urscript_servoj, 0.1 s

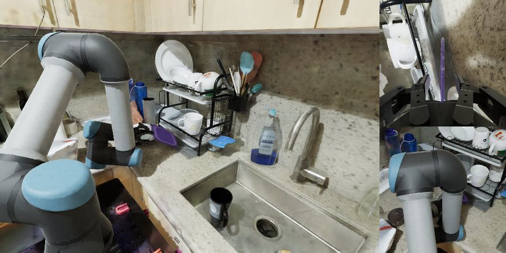R joints -137 -40 129 -236 -130 125, 415 353 241, 91 -3 -42, -40 22 -89, 42. Camera -14 -401 700, 62 66 -42, 73 -68 3
servoj([-2.3908, -0.6970, 2.2529, -4.1154, -2.2708, 2.1746])
rq_move(129)

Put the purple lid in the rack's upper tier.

servoj([-2.4344, -0.6648, 2.2124, -4.1216, -2.2309, 2.1506])
